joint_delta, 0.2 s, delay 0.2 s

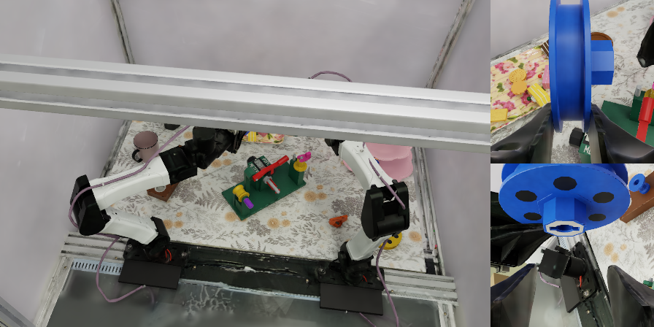R joints 22 80 71 -4 -56 40, 278 -22 350, 20 97 -12, 60 -22 -77, 51. L joints -56 58 56 -2 -27 3, 260 66 351, 88 -47 -5, -47 -87 -11, 22. Camera -585 -59 1262, 62 8 -78, 13 -99 0

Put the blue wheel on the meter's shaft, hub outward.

R500500500500500500501 L500505501501503502479
